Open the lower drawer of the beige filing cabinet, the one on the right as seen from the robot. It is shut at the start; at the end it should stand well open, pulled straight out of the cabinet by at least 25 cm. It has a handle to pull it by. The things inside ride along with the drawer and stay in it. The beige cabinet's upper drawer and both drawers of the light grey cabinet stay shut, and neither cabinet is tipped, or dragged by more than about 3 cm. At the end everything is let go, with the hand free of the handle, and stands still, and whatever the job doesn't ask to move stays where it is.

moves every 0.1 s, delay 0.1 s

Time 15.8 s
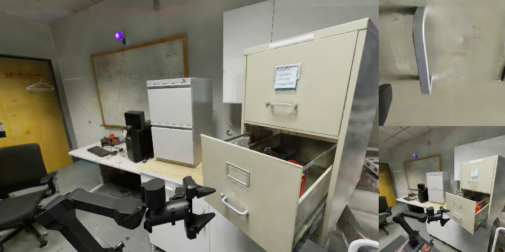C514 R517592358597502526502400500087

hold
hold
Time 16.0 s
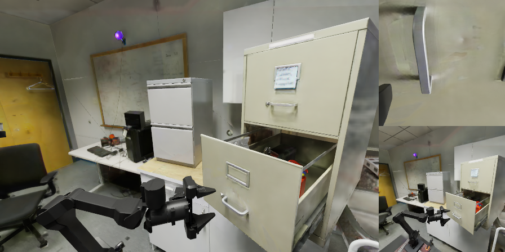C514 R517592358597502526502400500087

done
